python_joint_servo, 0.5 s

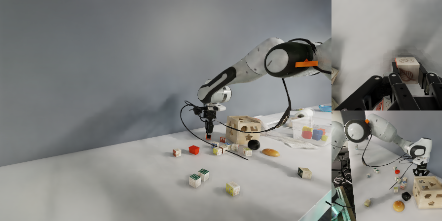R joints -16 39 -7 -83 5 124 113, 674 -258 26, 0 0 -100, 69 -72 0, 30. Camera 142 590 372, 73 -66 -19, -67 -74 1
arm.servo_j([-0.275, 0.689, -0.121, -1.449, 0.094, 2.156, 1.975])
arm.gripper.move(0.030)

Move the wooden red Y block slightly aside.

arm.servo_j([-0.278, 0.714, -0.120, -1.415, 0.097, 2.142, 1.978])
arm.gripper.move(0.000)
